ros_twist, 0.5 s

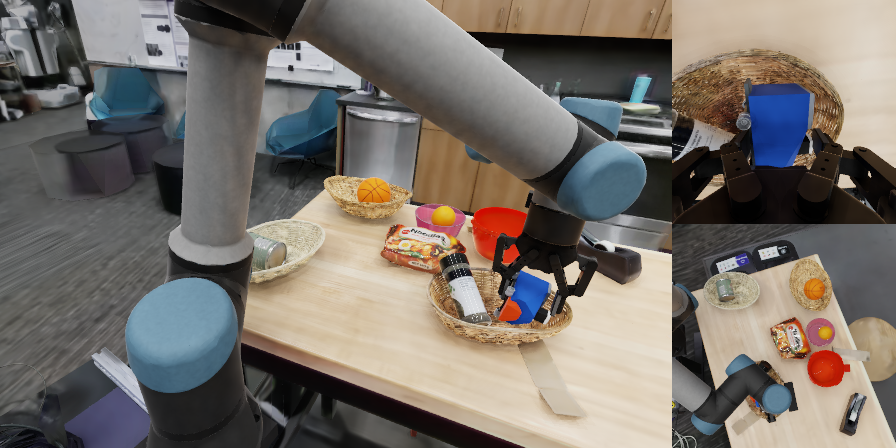R 394 -318 73, -18 0 -98, 5 -100 -1, 62. Camera -182 -321 467, 74 48 -48, 55 -84 2

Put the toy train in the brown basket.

twist: {linear: {x: 0.000, y: 0.001, z: 0.001}, angular: {x: 0.00, y: 0.00, z: 0.00}}
gripper: {position: 0.022}
